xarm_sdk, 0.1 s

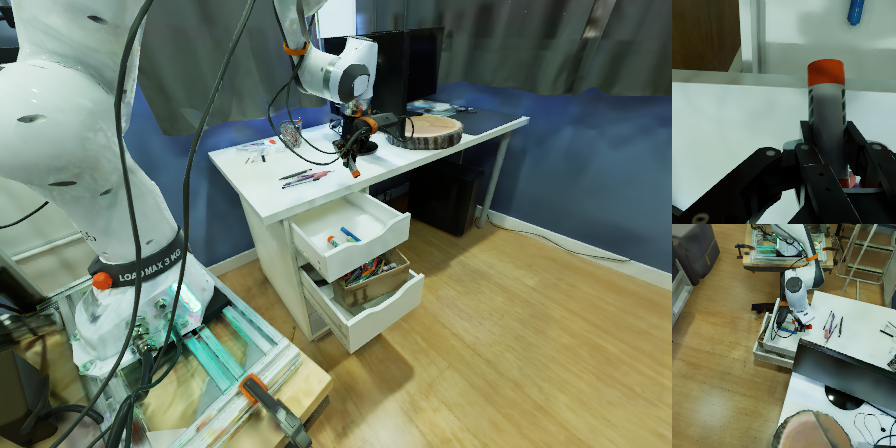R 616 74 85, 5 22 -97, -98 22 0, 27. Camera -40 -475 431, 59 57 -57, 66 -75 -7
arm.set_servo_cartesian([616.4, 73.8, 84.7, 180.0, 12.9, -102.7])
arm.set_gripper_position(256)

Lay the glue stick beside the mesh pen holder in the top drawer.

arm.set_servo_cartesian([590.6, 35.1, 80.8, 179.8, 5.2, -103.7])
arm.set_gripper_position(0)
